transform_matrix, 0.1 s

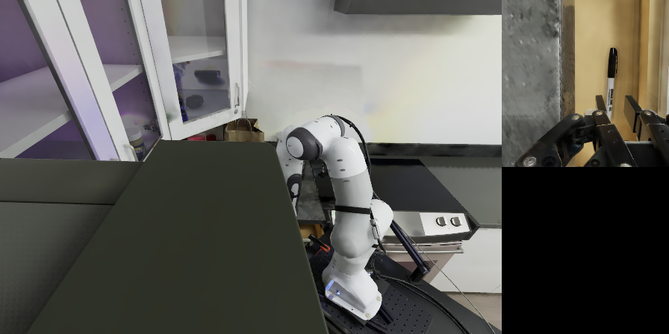R 409 -42 -43, 0 -34 -94, -69 69 -24, 27. Camera -127 609 989, 59 -55 -59, -68 -73 0
matrix: -0.728 -0.686 -0.004 0.409 -0.645 0.686 -0.336 -0.042 0.234 -0.242 -0.942 -0.043; gripper: 0.027

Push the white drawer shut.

matrix: -0.726 -0.688 -0.002 0.410 -0.647 0.684 -0.337 -0.041 0.233 -0.243 -0.942 -0.041; gripper: 0.026
